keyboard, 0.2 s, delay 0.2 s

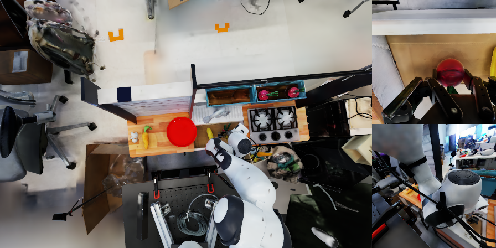R 262 1096 47, -2 97 24, -100 0 -8, 50. Camera 1143, 0 100 9, 100 0 0

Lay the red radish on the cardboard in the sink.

> f1 w1 z18
